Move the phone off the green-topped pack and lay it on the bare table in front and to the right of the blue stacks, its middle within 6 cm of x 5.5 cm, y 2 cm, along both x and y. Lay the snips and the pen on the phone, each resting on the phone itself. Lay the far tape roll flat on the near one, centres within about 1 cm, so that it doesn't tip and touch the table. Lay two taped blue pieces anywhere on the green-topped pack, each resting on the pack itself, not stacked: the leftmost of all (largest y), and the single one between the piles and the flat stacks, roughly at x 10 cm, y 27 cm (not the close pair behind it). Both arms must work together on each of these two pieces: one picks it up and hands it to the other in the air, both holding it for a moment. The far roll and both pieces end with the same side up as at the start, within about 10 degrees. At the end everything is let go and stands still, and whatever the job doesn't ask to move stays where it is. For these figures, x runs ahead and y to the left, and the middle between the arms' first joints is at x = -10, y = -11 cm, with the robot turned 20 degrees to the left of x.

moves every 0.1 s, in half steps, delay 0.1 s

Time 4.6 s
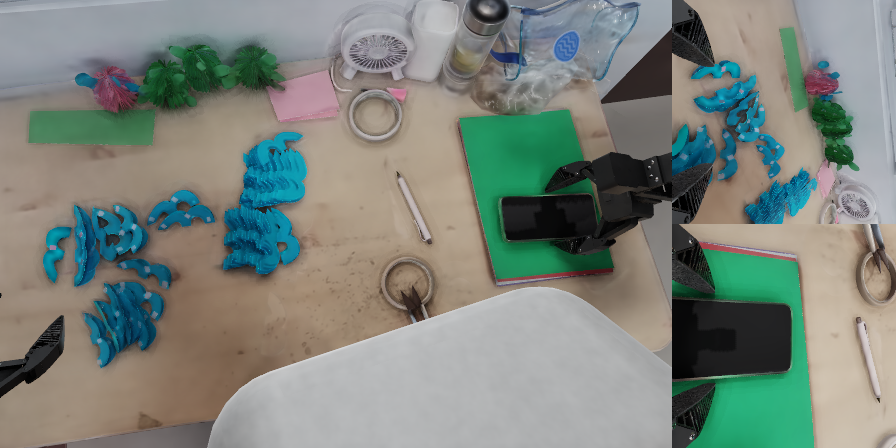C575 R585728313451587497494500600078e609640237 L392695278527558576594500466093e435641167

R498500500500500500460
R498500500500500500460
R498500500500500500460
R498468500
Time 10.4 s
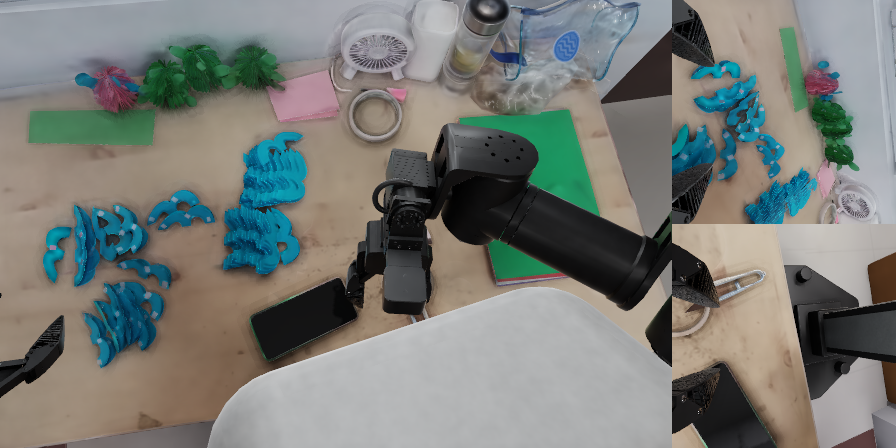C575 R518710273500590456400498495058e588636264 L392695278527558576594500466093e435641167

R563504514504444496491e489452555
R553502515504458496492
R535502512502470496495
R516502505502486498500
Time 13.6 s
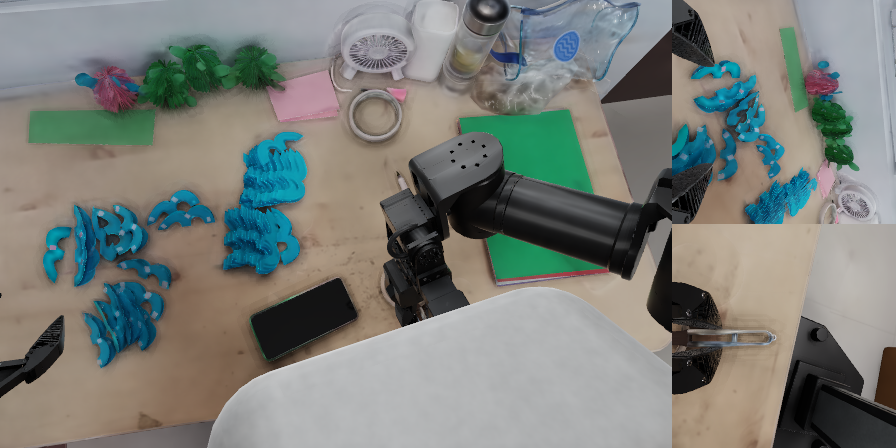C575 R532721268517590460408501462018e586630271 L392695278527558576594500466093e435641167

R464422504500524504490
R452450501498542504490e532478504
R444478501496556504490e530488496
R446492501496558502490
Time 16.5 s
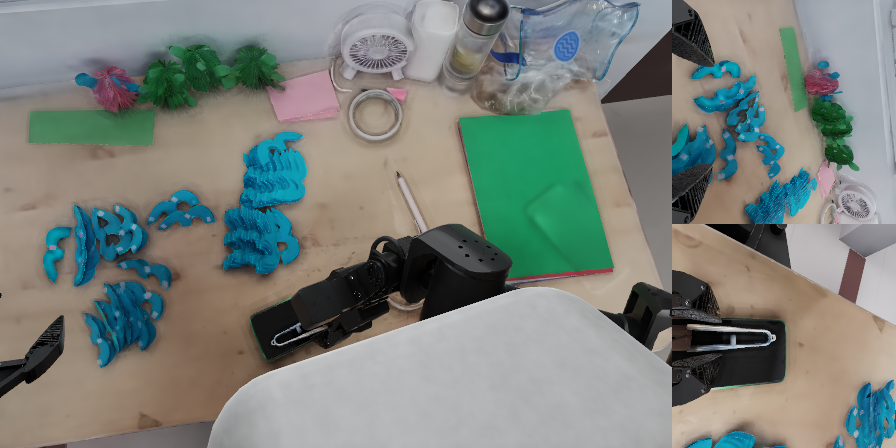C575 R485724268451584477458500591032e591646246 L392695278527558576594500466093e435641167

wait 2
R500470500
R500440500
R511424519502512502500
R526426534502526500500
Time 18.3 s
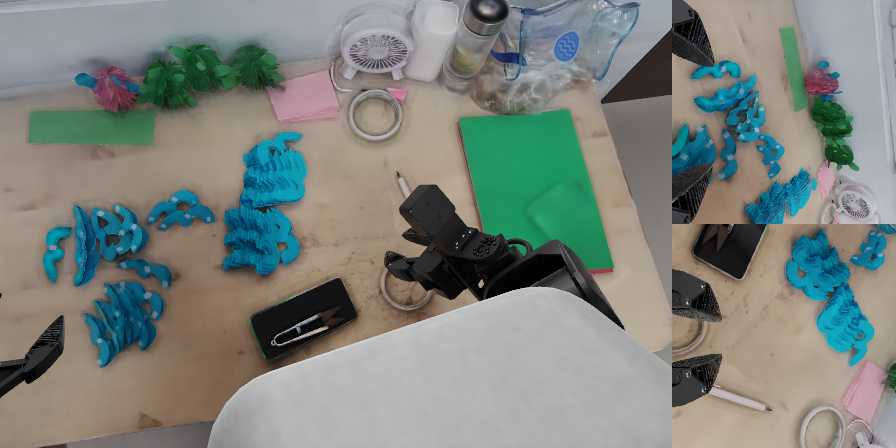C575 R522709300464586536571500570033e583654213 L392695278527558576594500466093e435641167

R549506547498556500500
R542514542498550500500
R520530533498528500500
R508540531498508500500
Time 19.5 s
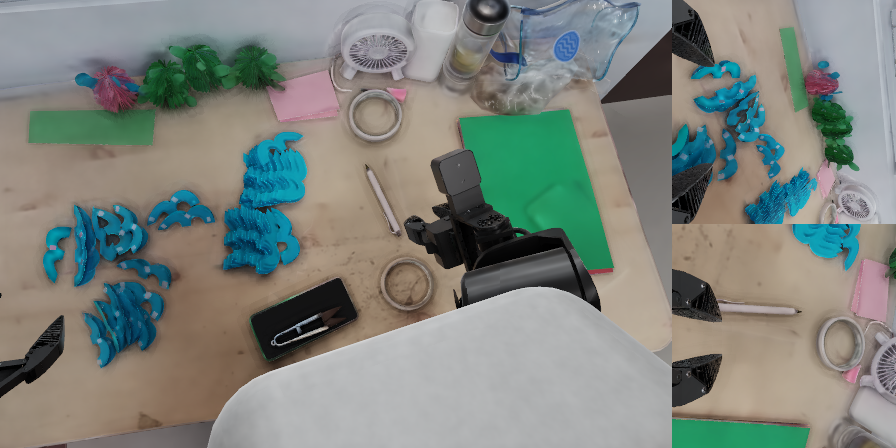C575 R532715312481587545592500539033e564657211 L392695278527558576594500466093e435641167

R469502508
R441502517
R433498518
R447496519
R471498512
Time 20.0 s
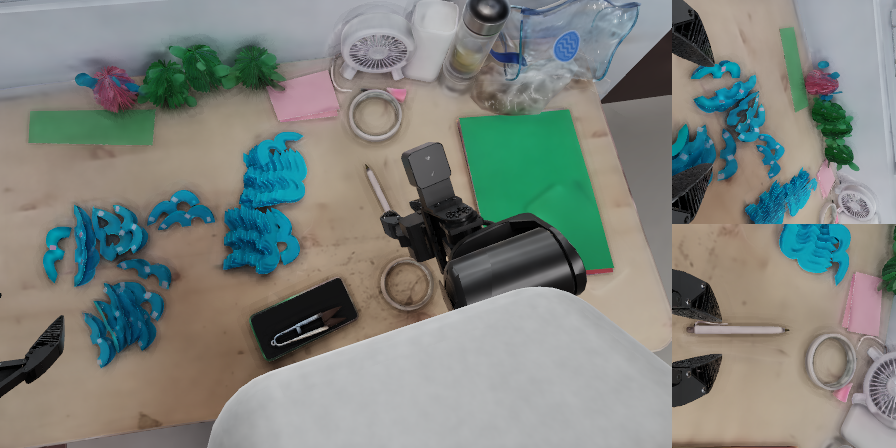C575 R521715315481587545592500539033e562657216 L392695278527558576594500466093e435641167

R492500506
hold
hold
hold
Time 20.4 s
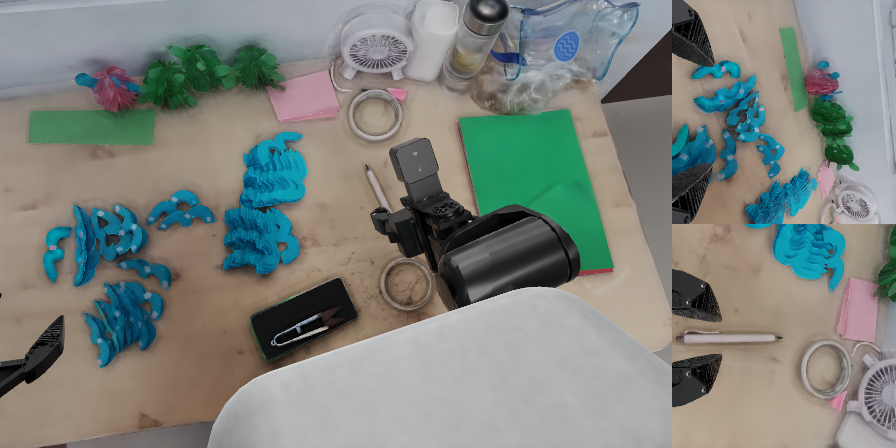C575 R520715316481587545592500539033e561657219 L392695278527558576594500466093e435641167

hold
R493520516
R486538531500502500500
R490550527
R497552522
R499540510
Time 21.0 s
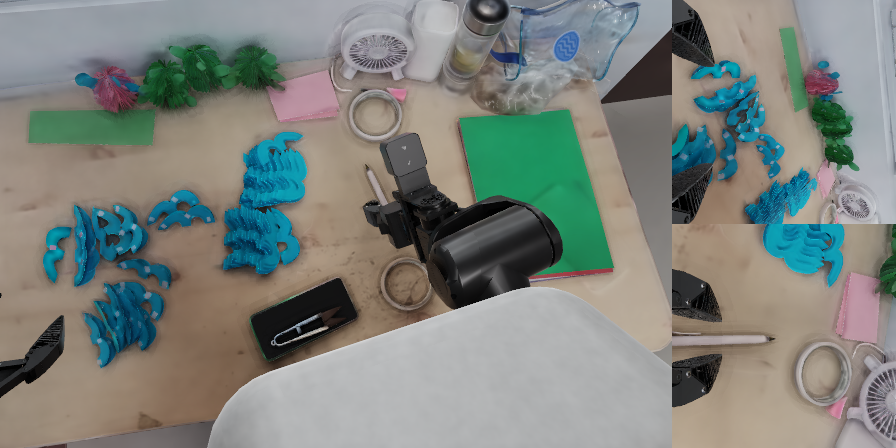C575 R517724322481587546592500538033e562657223 L392695278527558576594500466093e435641167

R500524504e525500515
R500508504e525500511
R508504502
hold
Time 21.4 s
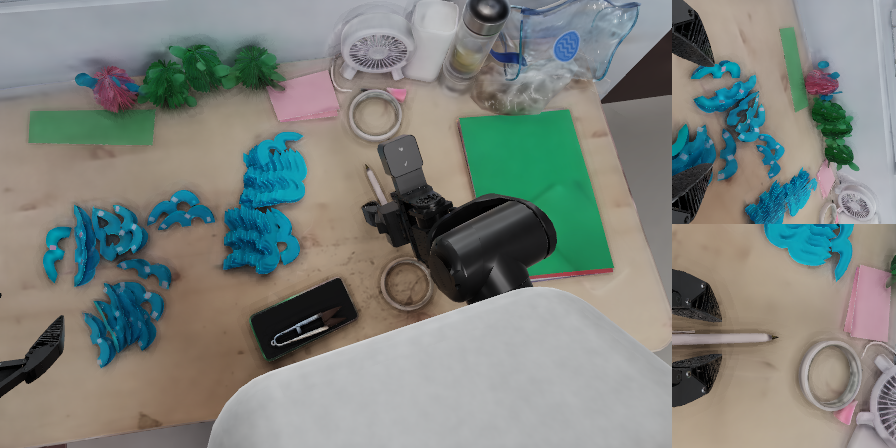C575 R517727322481587545593500538033e564657225 L392695278527558576594500466093e435641167

hold
hold
R502500500500500500467
R502500500500500500467
R500500500500500500477
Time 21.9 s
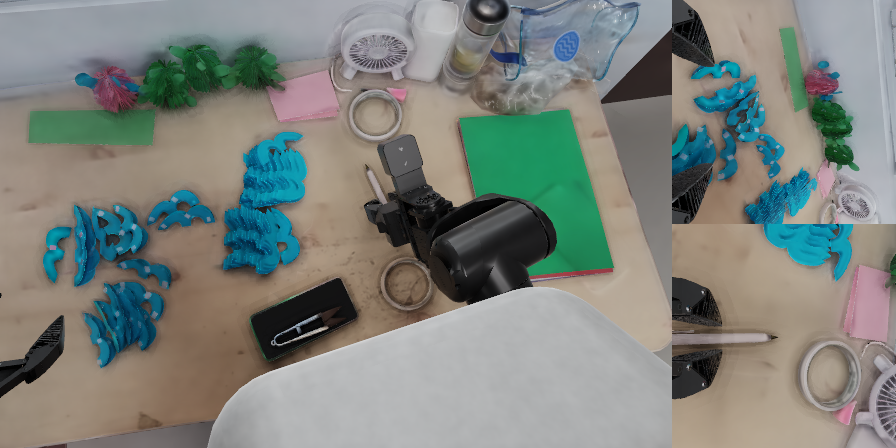C575 R517727322481587546593500538017e564657225 L392695278527558576594500466093e435641167

R500500500500500500492
R500500500500500500492
R500500500500500500492
R500470500
R500440500
R486416495504492502492
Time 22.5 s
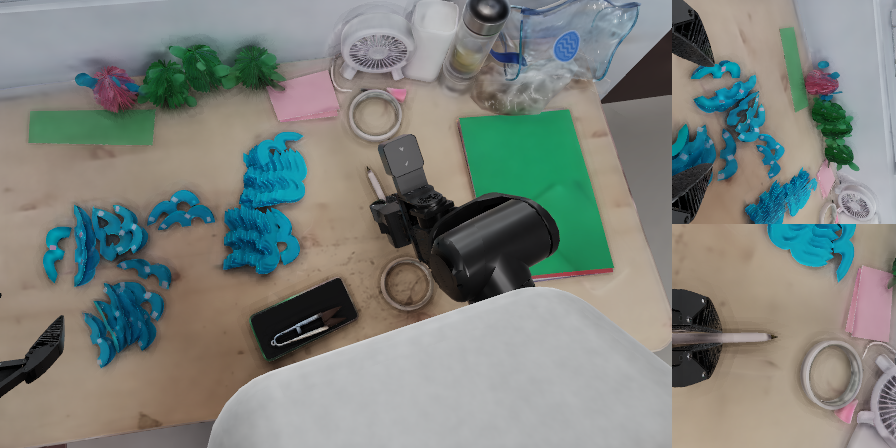C575 R517722321482588544592500538010e566657226 L392695278527558576594500466093e435641167

R477412485504482502492
R466442468504462504492e570492532
R460470462504448504492e610482546
R469494450504442500492
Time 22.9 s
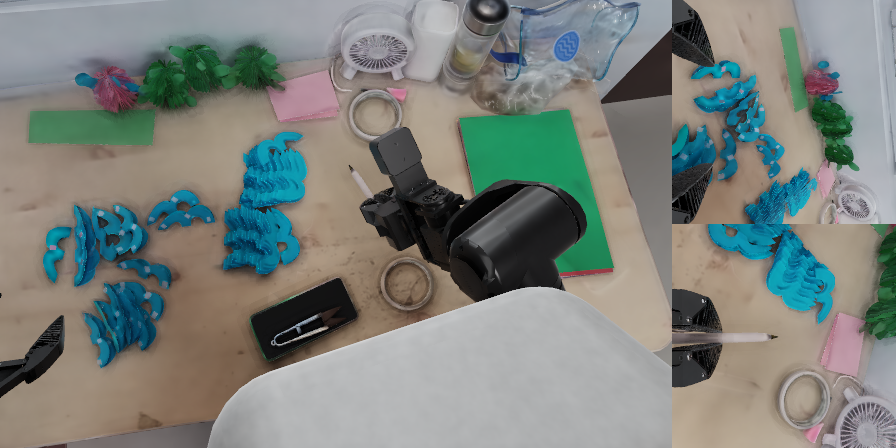C575 R511711316470586541583503556010e572655229 L392695278527558576594500466093e435641167

R459494448504440502492
R457500439502440500492
R457498441504440500492
R457500441504440502492
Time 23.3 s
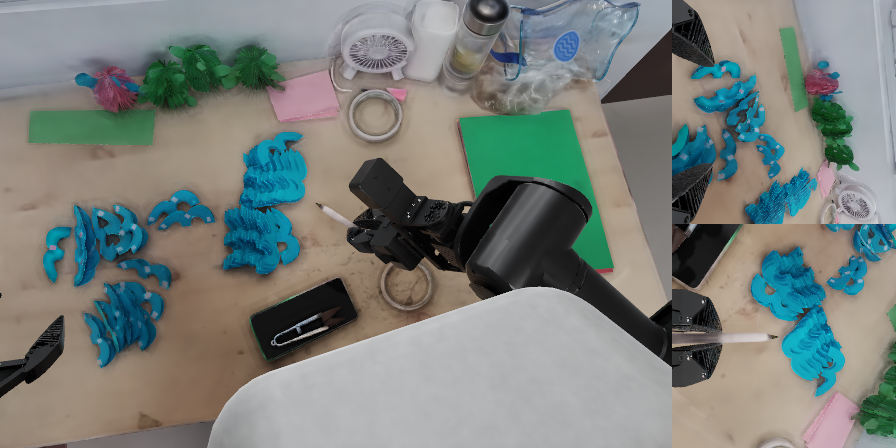C575 R501710302452584523547503588010e593647242 L392695278527558576594500466093e435641167

R461502444504440502492
R463504444502442500492
R463504444502442500492
R459502444504442502492
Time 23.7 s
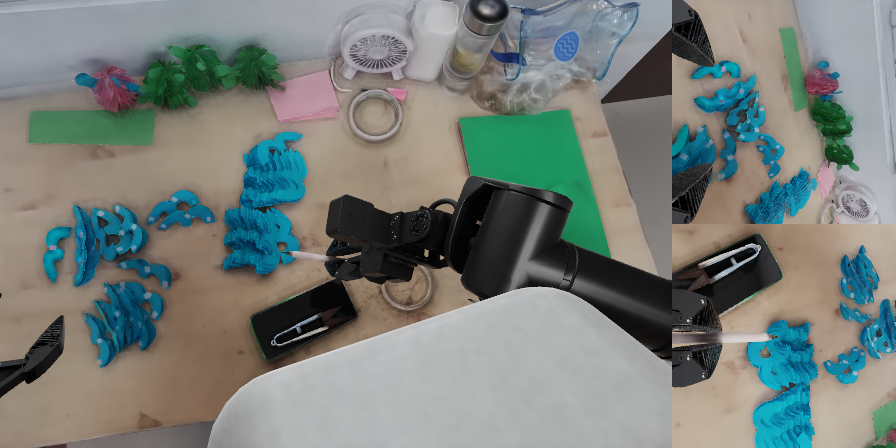C575 R491709289443582501505503600010e598638254 L392695278527558576594500466093e435641167

R463506444504442500492
R469510450502444500492
R470512460502446502492
R481534475502468500492
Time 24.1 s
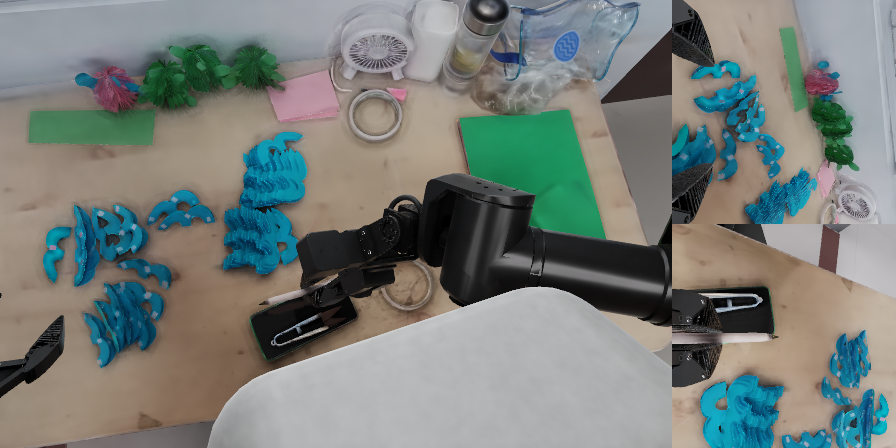C575 R483710278445581478464501593010e595634263 L392695278527558576594500466093e435641167

R487550481502486498492
R495558486
R498558494e481526481
R502542500e489520483
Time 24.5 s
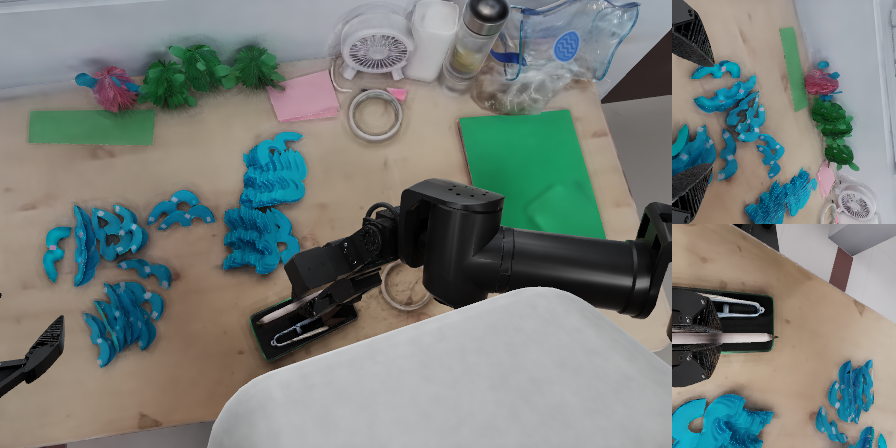C575 R481719276447582476458499591010e591635264 L392695278527558576594500466093e435641167

R500524496
R496508500
R498504500
R498500500
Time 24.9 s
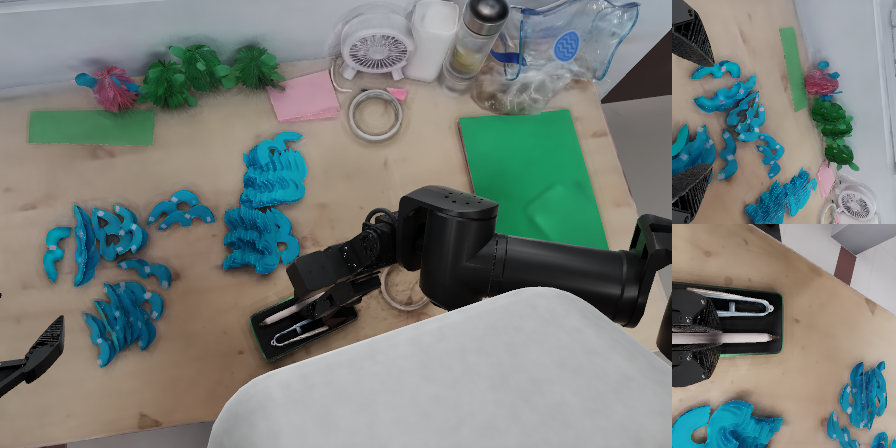C575 R481723276448582476458500591010e589637263 L392695278527558576594500466093e435641167

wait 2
R500500500500500500514
R500500500500500500511
R500500500500500500509
hold
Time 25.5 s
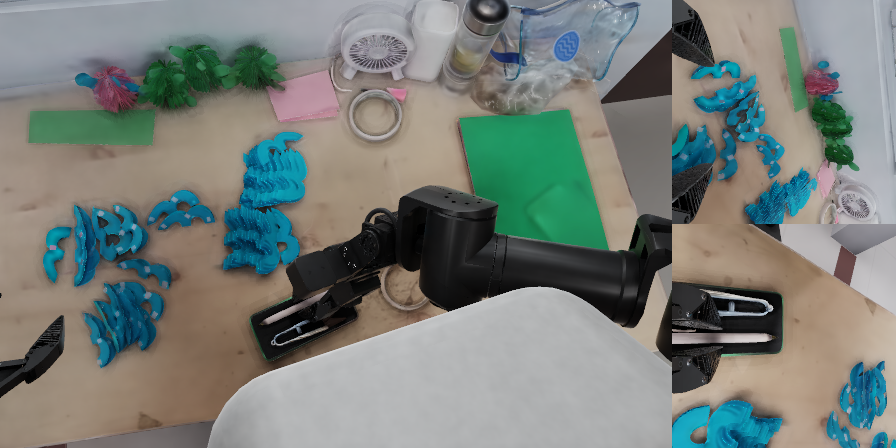C575 R481723276448582476458500591018e589637263 L392695278527558576594500466093e435641167

hold
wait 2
R500470500
R500440502
R512424539502510500500
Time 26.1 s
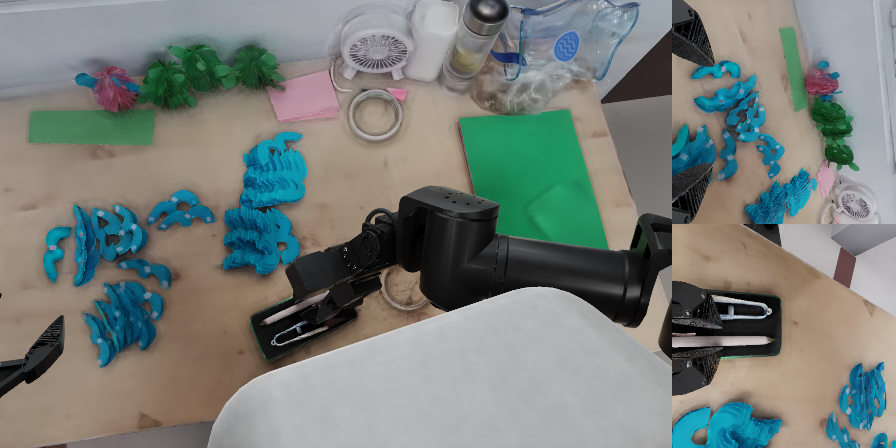C575 R482720275448582475458501591019e590637263 L392695278527558576594500466093e435641167

R530426572502522498500
R548454601502532496500
R554480615502536496500
R561498622500538494506e513502489
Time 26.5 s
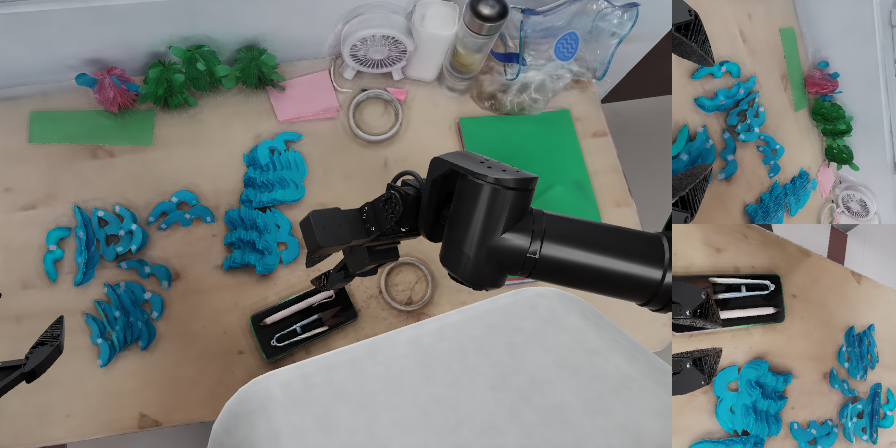C575 R488709290446583485474501597019e595633264 L392695278527558576594500466093e435641167

R561500622500538494506e503506490
R559500618500538494507
R557498617500538494500
R559498620500538494505
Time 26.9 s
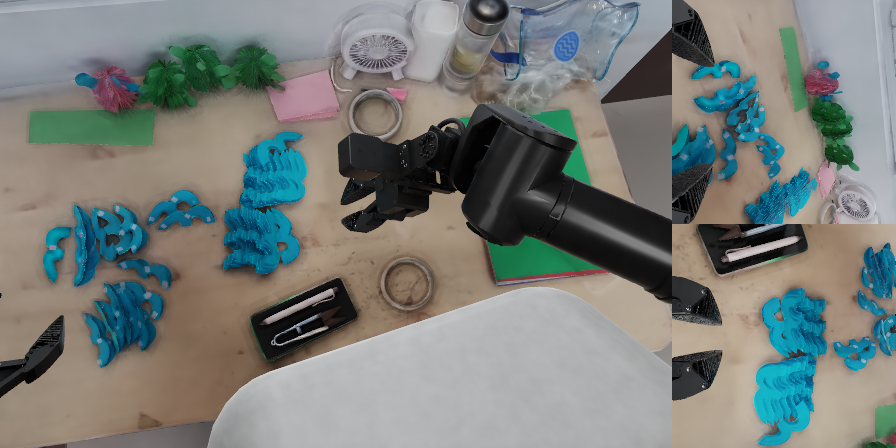C575 R503710317449586501505502600027e596632264 L392695278527558576594500466093e435641167

R559494622502538494500
R557496617502540494500
R552500613500540494500e461506518
R527512580500524498500e459508514
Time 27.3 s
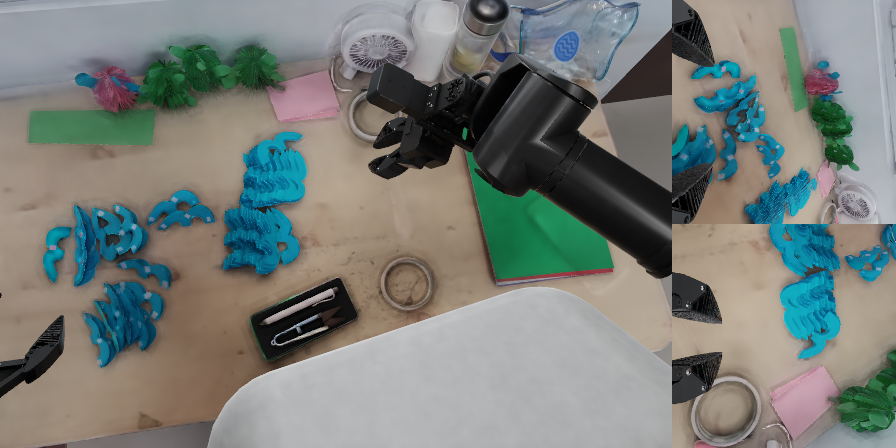C575 R513710338455588514529500596029e592632267 L392695278527558576594500466093e435641167

R505522548500510500500
R501518520
R502502508
hold
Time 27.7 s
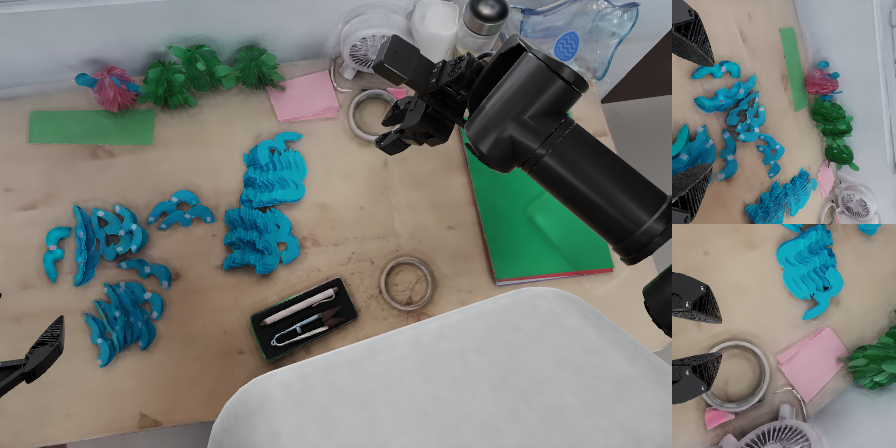C575 R515713347457589517537500593030e585633269 L392695278527558576594500466093e435641167

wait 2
R487520513
R475542525
R475558517
R483558511
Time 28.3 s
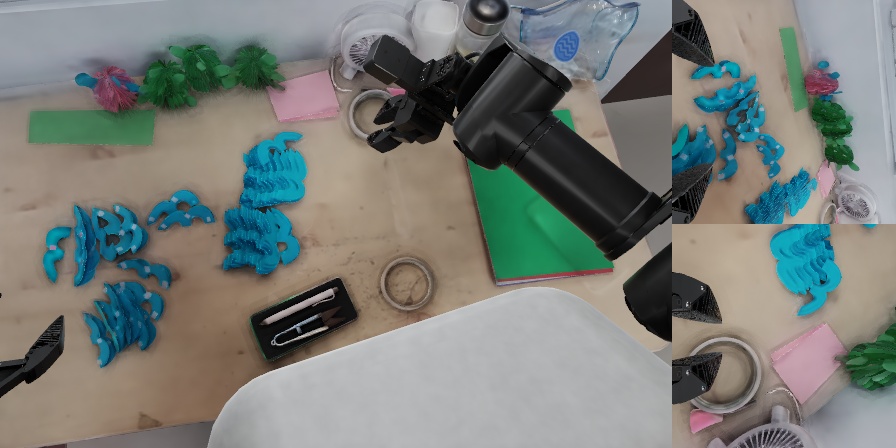C575 R512718350456588517536500593030e581633271 L392695278527558576594500466093e435641167

R494542506
R498526504
R500510504
hold
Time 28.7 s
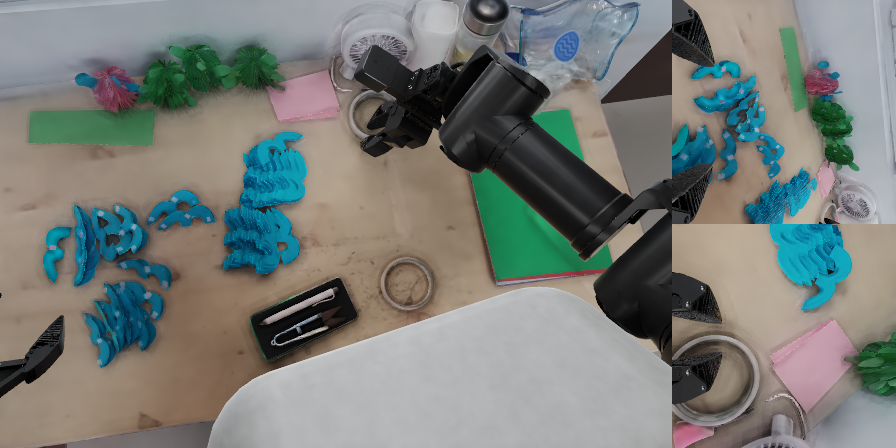C575 R510726351457589517537500593030e575634272 L392695278527558576594500466093e435641167

hold
hold
R500500502500500500470
R500500502500500500470
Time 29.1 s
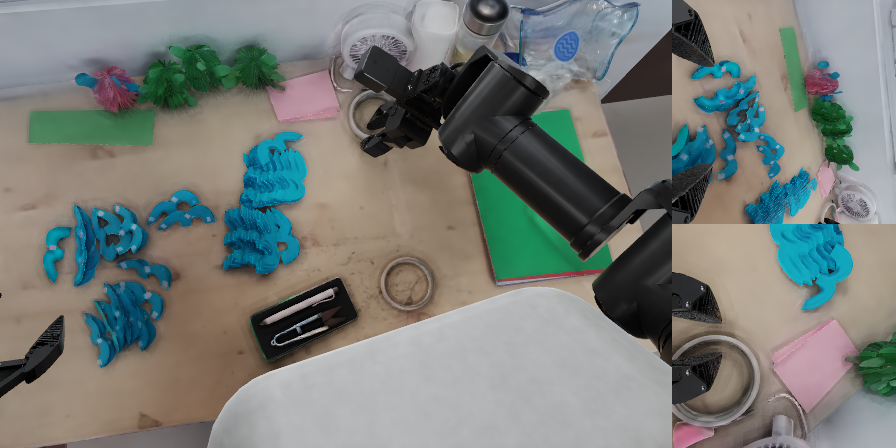C575 R510726351457589517537500593021e574634272 L392695278527558576594500466093e435641167

R500500500500500500480
R500500500500500500494
R500500500500500500494
R500500500500500500494
R500470500
R500442500
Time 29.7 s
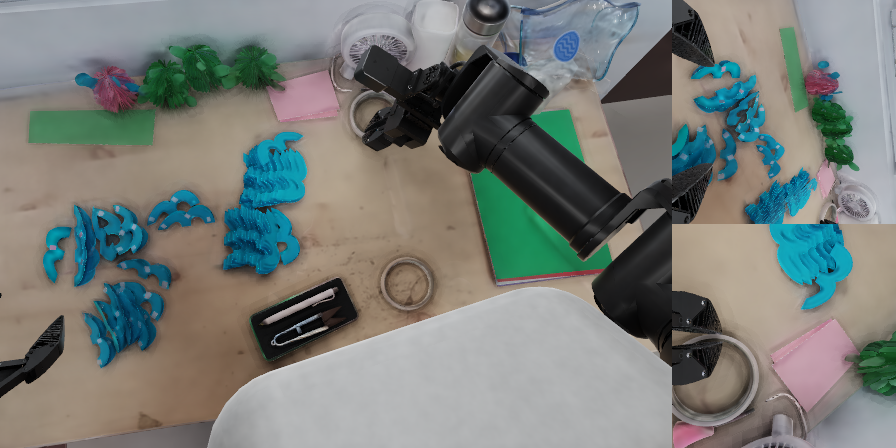C575 R510725351457589517537500593007e576634272 L392695278527558576594500466093e435641167

R501418474502496502494
R505410446502494502494
R511448404500490502494
R513482381500486502494
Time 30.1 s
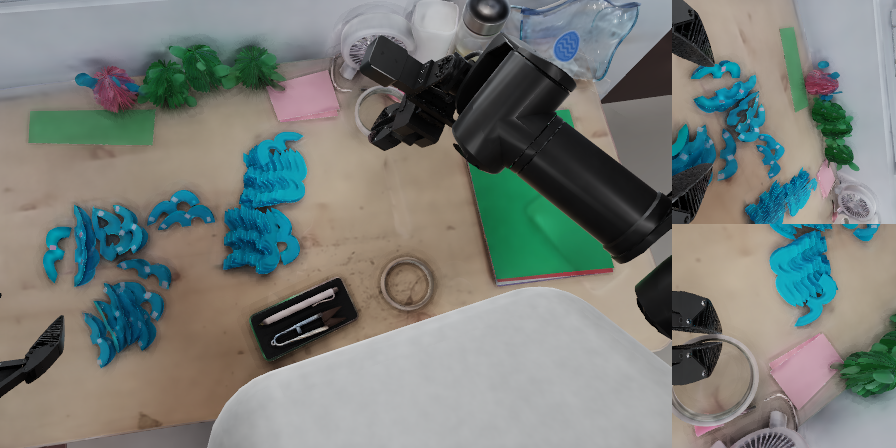C575 R512709341457589516534499594007e589633267 L392695278527558576594500466093e435641167

R522504365498486502494
R522502367500488502494
R524502369500488500494e563514419
R520500367498486500494e557508421
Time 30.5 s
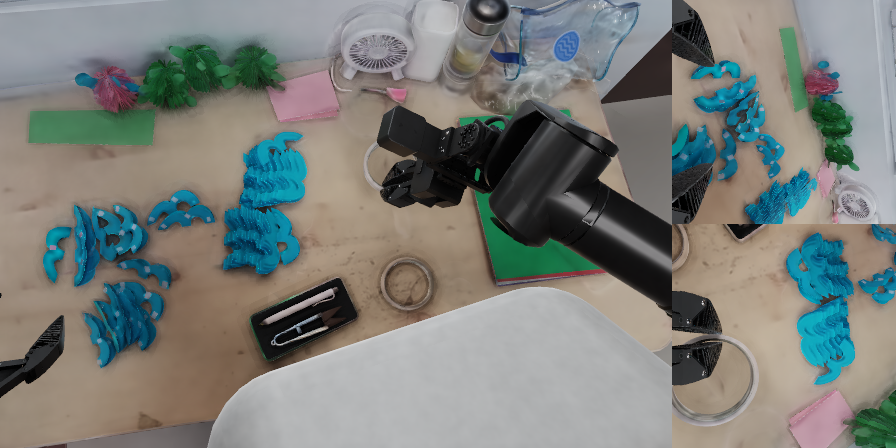C575 R516710318456589513526499597007e602635255 L392695278527558576594500466093e435641167

R520500367498488502494
R524502369500488502494
R523504371498488500494
R521506375498488500494
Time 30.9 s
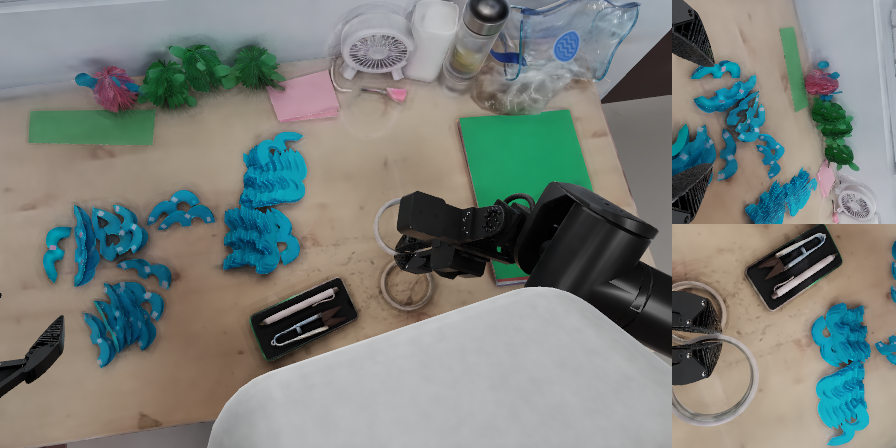C575 R521710288454589508516499599007e614634239 L392695278527558576594500466093e435641167

R513528409498490500494
R510552438498494500494
R508560472
R509562486
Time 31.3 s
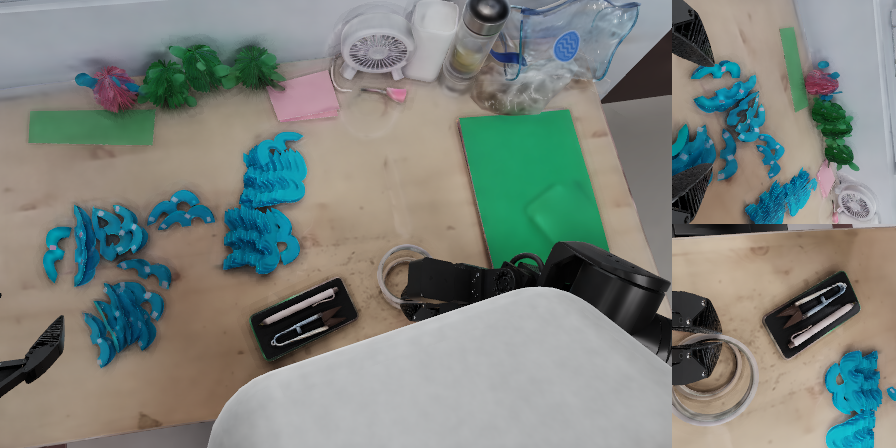C575 R523716276453588506511499599007e619632231 L392695278527558576594500466093e435641167

R504542496
R502524496e491512489
R500510500e494508492
R500504498
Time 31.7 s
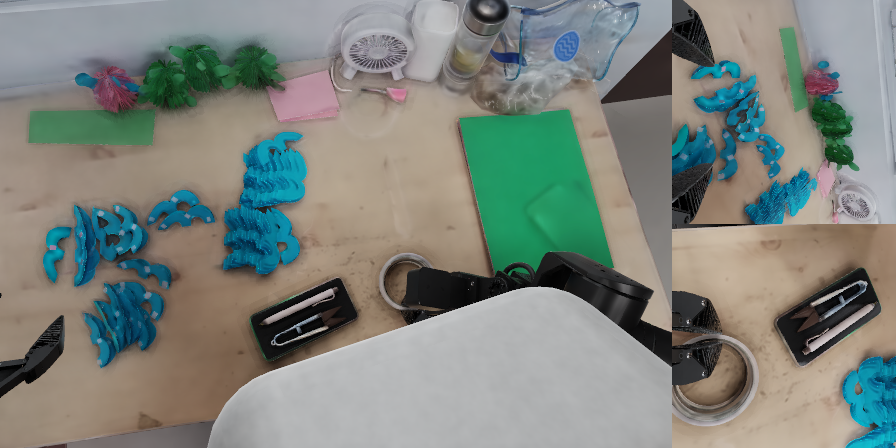C575 R523723275454589506511499599007e618634230 L392695278527558576594500466093e435641167

hold
hold
R500500500498500500520
R500500500498500500520
R502500500500500500516
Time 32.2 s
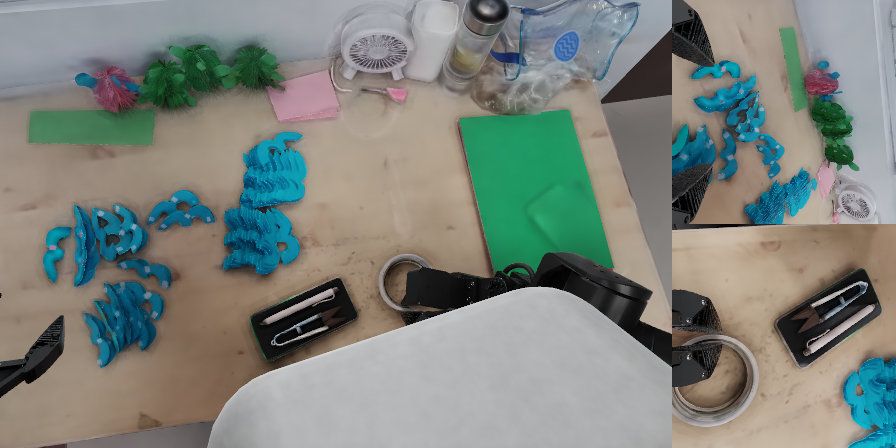C575 R523723275454589505511500599014e617634229 L392695278527558576594500466093e435641167

R502500502500500500507
hold
hold
hold
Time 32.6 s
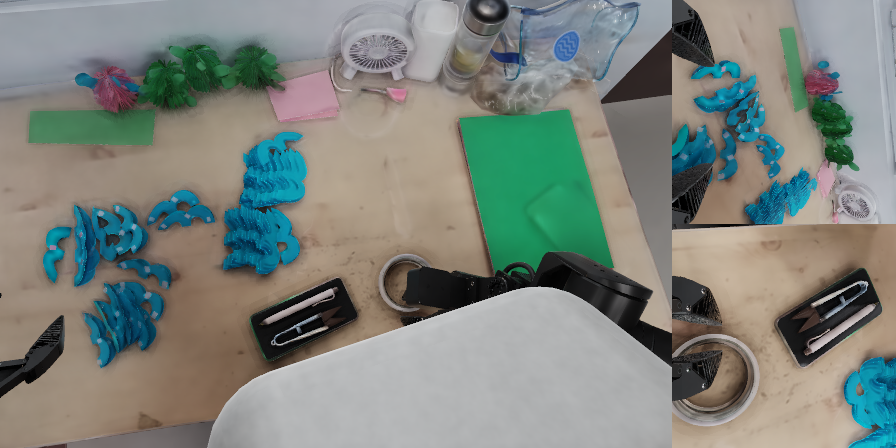C575 R524723275454589505511500599025e618634230 L392695278527558576594500466093e435642167

hold
R500468500 L489518511490496501489
R500438500 L479534521480492505489
R502408534504498508505 L468546540471490508472e430500534
R510398565503496516505 L461560550463488510477e413502557
R528418606505496520512 L463564550461490510467
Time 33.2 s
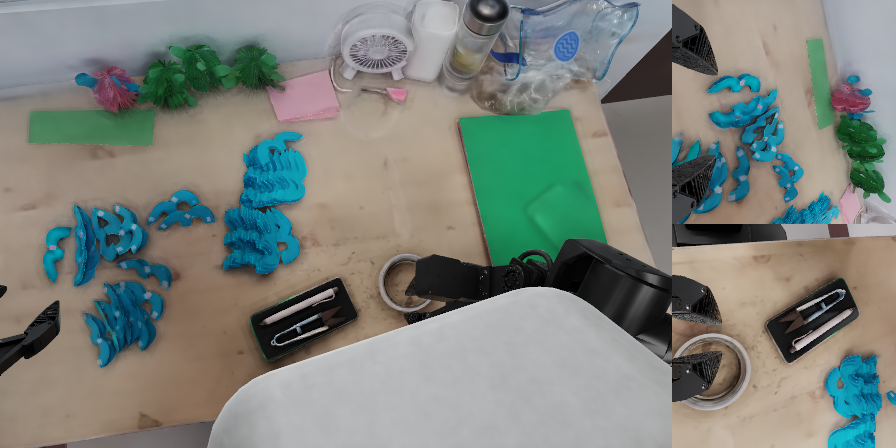C575 R524708280449586503510502600029e621629232 L385706283517575564597498476068e425642175

R535438624507494524510 L465562550463488508477
R545454629505496522515 L474546541474490507478
R541456623503496522511e489506523 L482530533482496505488
R531466596503498516510e483516521 L491516516490498503493
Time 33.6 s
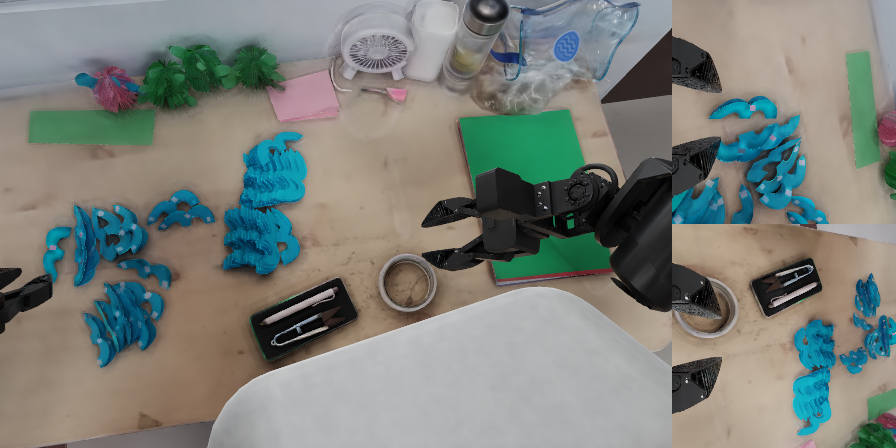C575 R529697300435576502504501600042e624624236 L379716289510587549599499483042e414644188

R522478571503500512506 L498504508
R510488535502500506500
R505498514
hold
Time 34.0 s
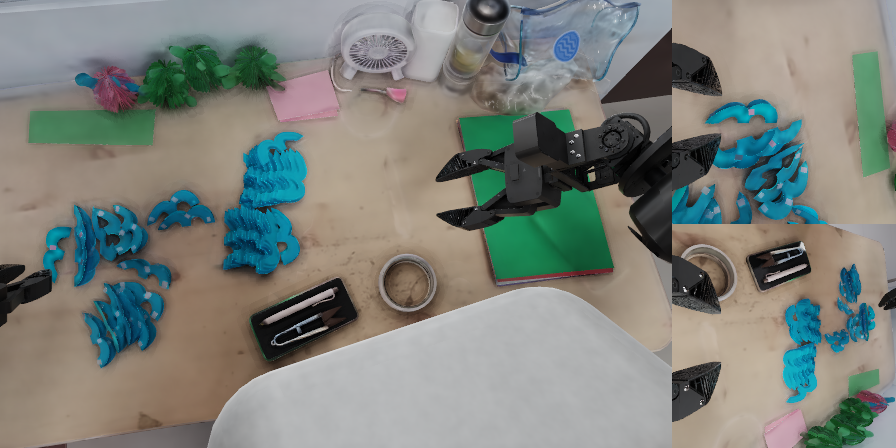C575 R533693312430571502503500600050e622626239 L378717291508588546599499483038e412644192

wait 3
L499514518
L500530536
L504542536
L503546526
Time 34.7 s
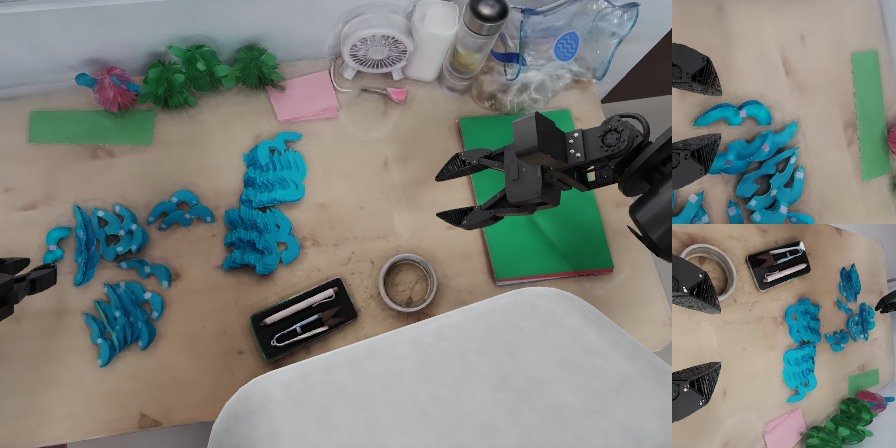C575 R533693312430571502503500600050e622626239 L378722296508588547599500483038e413646196

L503540514
L504528508
L502516504
L500510502
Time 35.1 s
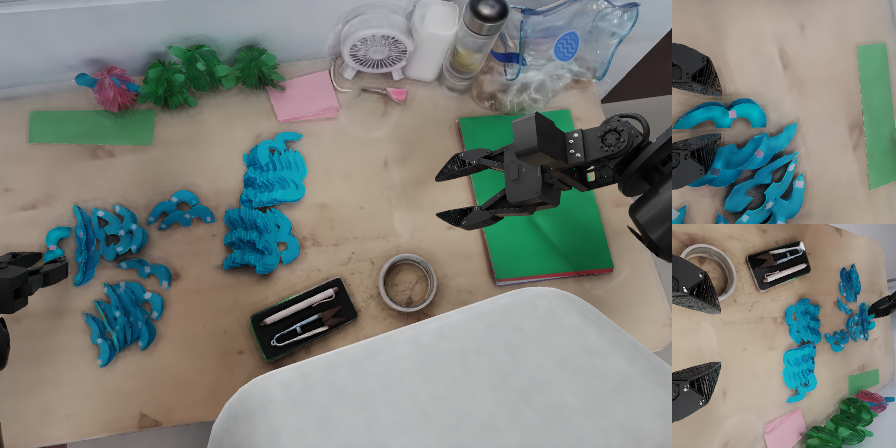C575 R533693312430571502503500600050e622626239 L379728298508588546599500483038e413647199

L498506502
L498508498
L500508496
L500506494
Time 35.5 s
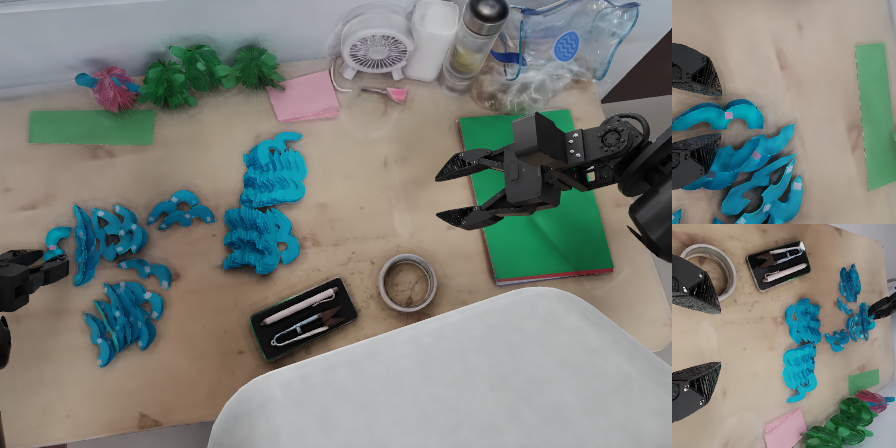C575 R533693312430571502503500600050e622626239 L379728299508588547599500483038e414647200

L500506494
L500508494
L500508494
L500506494
L500506494
L500508494
L500504494
L500500494
L500500494498498498487
L500500496500498498487
L500500498500500500490
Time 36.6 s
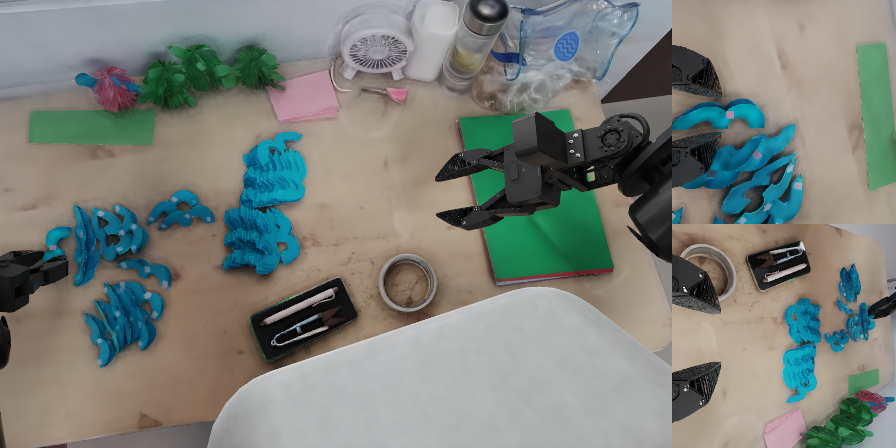C575 R533693312430571502503500600050e622626239 L378728298508588547599500484032e414647200

hold
hold
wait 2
L500482498
L500462498
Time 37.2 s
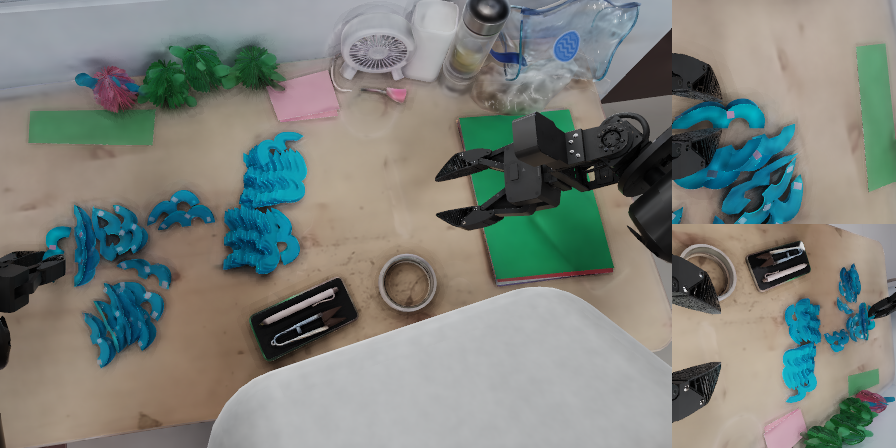C575 R533693312430571502503500600050e622626239 L379728298508588546599499484026e413647199

L502440504
L504430506
L510442507
L514458507
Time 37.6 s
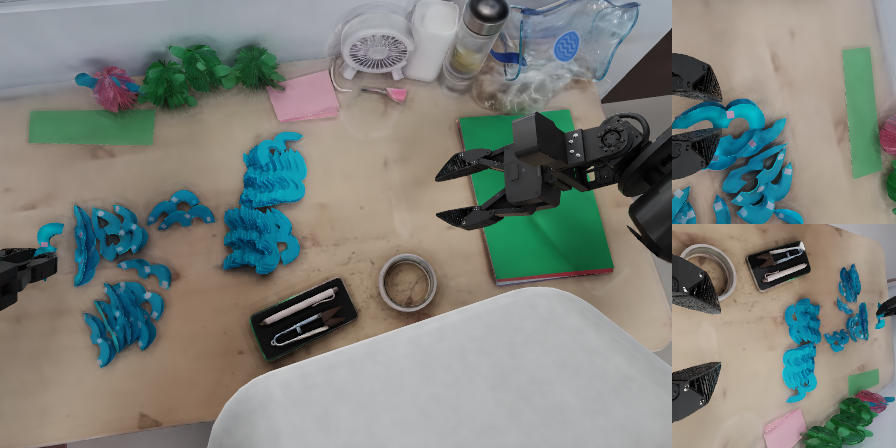C575 R533693312430571502503500600050e622626239 L380716298508588546599499484026e411645198

L510480503
L502492504
hold
hold
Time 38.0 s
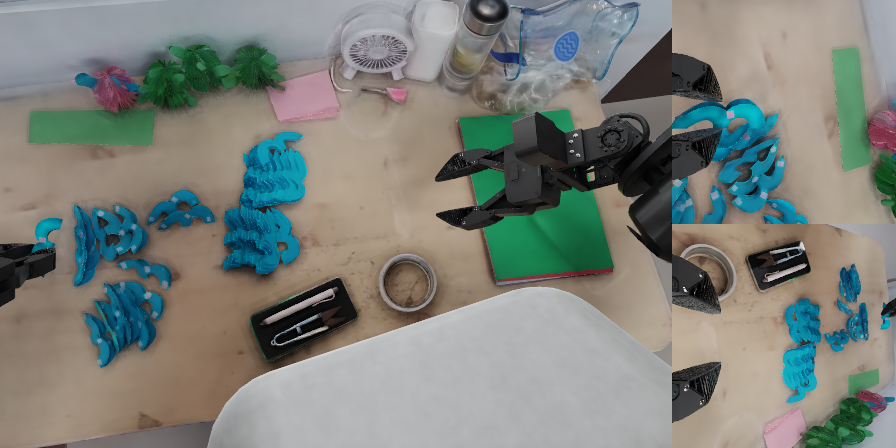C575 R533693312430571502503500600050e622626239 L382714298508588547599499484026e411645197

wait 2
L530494504500508500500
L562492508500518500500
L603490512500530500500
L624490511500538500500
L637488514500542500500
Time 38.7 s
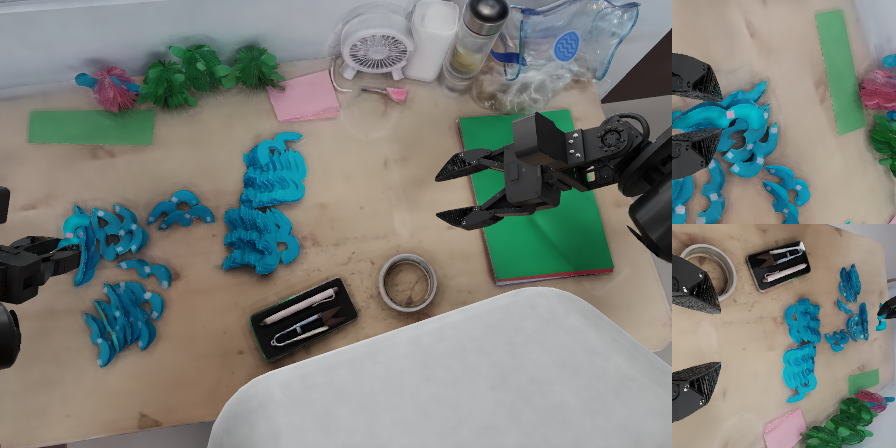C575 R533693312430571502503500600050e622626239 L400712301517588544594499466026e410644197

L635488514500542500500
L639486514500542498500
L637484516500540500500
L637484516500540500500
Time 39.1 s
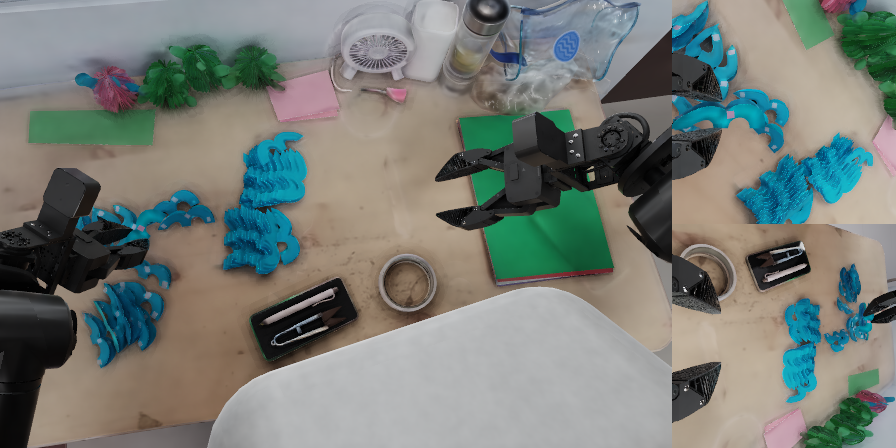C575 R533693312430571502503500600050e622626239 L427709303528588537580499441026e408643201

L639484516502542500500
L637486516502542500500
L639486514500542500500
L637484516500542500500
